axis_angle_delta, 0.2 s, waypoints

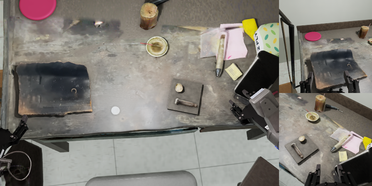R 374 -281 128, 72 34 -61, 53 -83 16, 38. L 359 333 152, 92 -26 -28, -26 -97 5, 70. Camera 162 6 1023, 27 -2 -96, -6 -100 0

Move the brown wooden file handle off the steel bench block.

right position: 0.6 2.6 -0.9; rotation: -0.59 0.55 0.59 10.2; gripper: 3.8
